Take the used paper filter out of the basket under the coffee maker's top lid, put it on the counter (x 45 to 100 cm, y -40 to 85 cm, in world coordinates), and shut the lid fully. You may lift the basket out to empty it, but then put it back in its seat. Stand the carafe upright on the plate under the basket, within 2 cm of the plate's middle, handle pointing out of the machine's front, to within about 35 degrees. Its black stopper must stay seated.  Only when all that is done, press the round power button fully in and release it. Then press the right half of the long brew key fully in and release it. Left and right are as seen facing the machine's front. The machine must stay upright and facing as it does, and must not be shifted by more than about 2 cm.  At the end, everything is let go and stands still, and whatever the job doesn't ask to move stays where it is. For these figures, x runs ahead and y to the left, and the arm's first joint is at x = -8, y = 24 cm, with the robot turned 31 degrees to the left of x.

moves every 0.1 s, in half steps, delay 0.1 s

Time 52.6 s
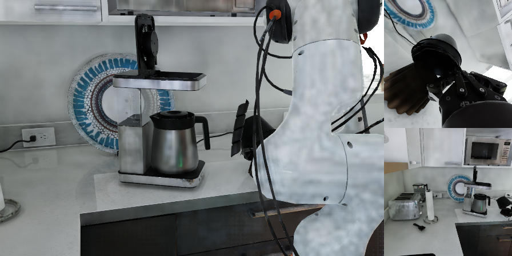C515 R573586549474480595563423501002e563492439

R513490496
R505492496
hold
R496502500
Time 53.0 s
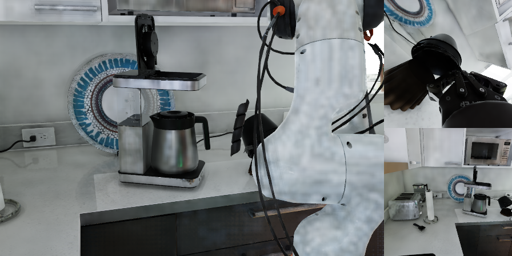C515 R576584549476481595563423500002e565490436

R496504503
R499506502
R501504503
R501504503
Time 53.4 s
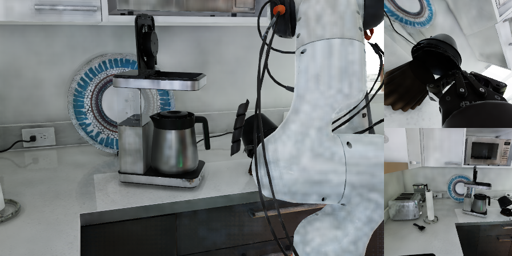C515 R575584548476481595563422501002e565489436

R501504503
R501504503
R501504503
R501504503
R501504503
R501504503
R501504503
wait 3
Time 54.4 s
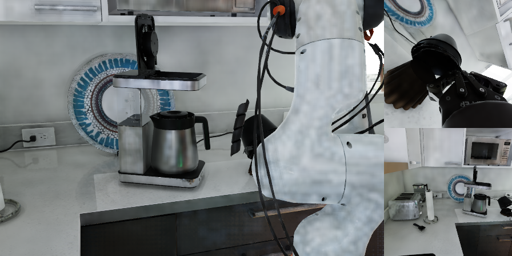C515 R575585548476482595563422501002e565490436

hold
hold
hold
hold
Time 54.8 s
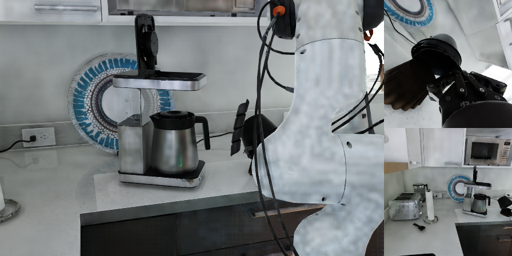C515 R576585549476482595563422501002e564490436

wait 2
R494456504
R489412508
R482384504502496492498
R475368496501492485498
R469374482502488474498
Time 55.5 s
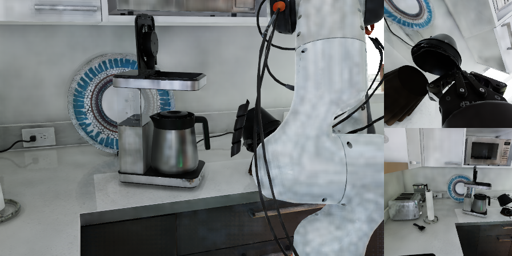C515 R574576551474480594560420500002e564486432

R464388470503486463498
R459402461504486457498
R457412458506484454498
R453414456507484452498
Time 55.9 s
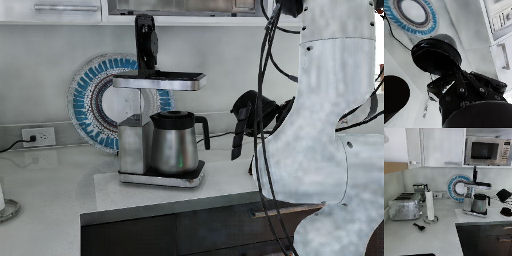C515 R569559550462483591545411502002e563479419

R453416456507484452498
R453414456508484450498
R453412456508484450498
R456410459508484450498
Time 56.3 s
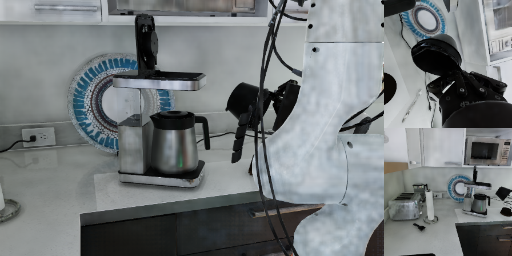C515 R562548546449490586522402501002e562475407

R457410462508484450498
R455410466510484449498
R455412466510484449498
R454414467510484449498
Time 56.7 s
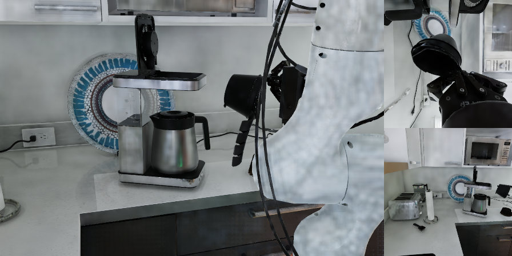C515 R556537542440498580501400498002e562473395

R456416468510484449498
R457416469510484449498
R457414469509484451498
R458414472508486450498
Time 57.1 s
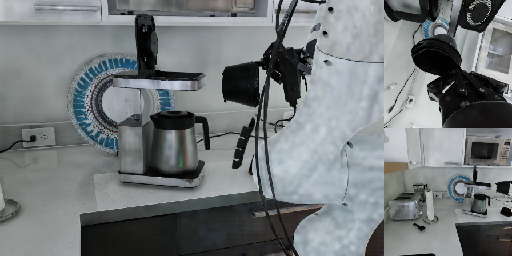C515 R549525538433510574475404490002e560472385

R460414473507486452498
R460414473508486453498e499506445
R462414474508486453498e500506453
R457422474511486452498
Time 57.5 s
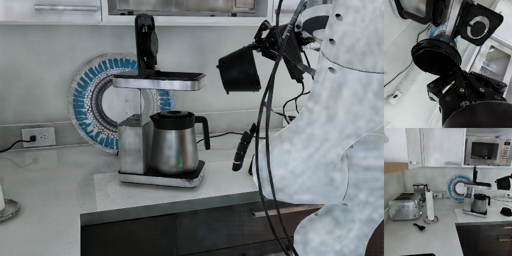C515 R541511533430526566451415481002e559472377

R452428475511486452498
R438446475511486452498
R428462474513486453498
R419476474513486453498
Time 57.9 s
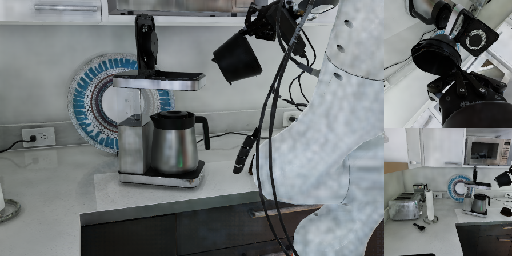C515 R535503530431539561435429472002e559473373

R417484473513486453498
R417486473515486454498
R417484473515486454498
R418482472515486454498
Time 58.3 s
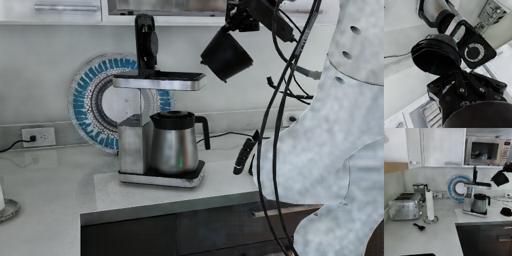C515 R520501525437553557423451459002e556474369

R418480472515486454498
R417480473517486453498
R419480474517486453498
R418484481516488456498
